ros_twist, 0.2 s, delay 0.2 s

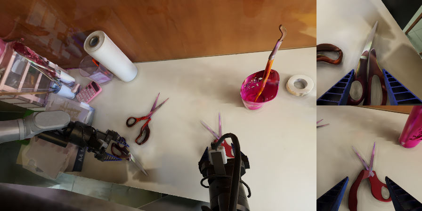R 218 -171 45, 76 19 -62, 24 -97 0, 79. L 164 216 15, -26 -63 -73, -93 37 0, 61. Camera 155 -209 703, 28 38 -88, 12 -93 -36

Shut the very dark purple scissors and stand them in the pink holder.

right_twist: {linear: {x: 0.000, y: 0.000, z: 0.000}, angular: {x: 0.00, y: 0.00, z: 0.00}}
right_gripper: {position: 0.078}
left_twist: {linear: {x: 0.042, y: -0.066, z: 0.150}, angular: {x: -0.04, y: -0.67, z: -0.33}}
left_gripper: {position: 0.021}
